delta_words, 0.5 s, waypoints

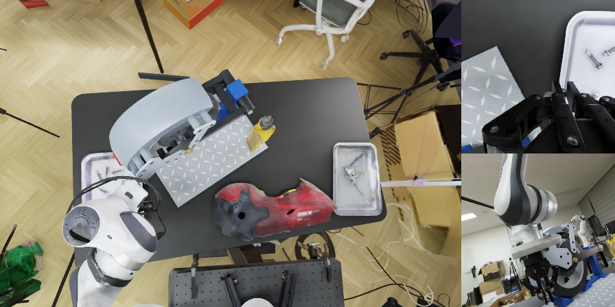R -209 782 -50, 4 100 3, -99 4 -16, 13. Camera 904, 13 98 17, 99 -13 0

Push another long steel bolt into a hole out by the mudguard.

R right 164 up 58 away 58 tipaway 4 ccw 24 tipright 2 close 13
